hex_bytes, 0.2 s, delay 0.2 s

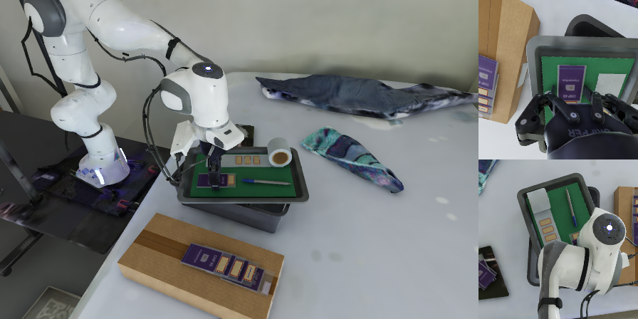R -67 584 610, 0 100 0, -2 0 100, 68. Camera 714, 0 64 77, 100 0 0

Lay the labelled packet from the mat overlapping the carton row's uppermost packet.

7FA8017FA8007F77F14A6
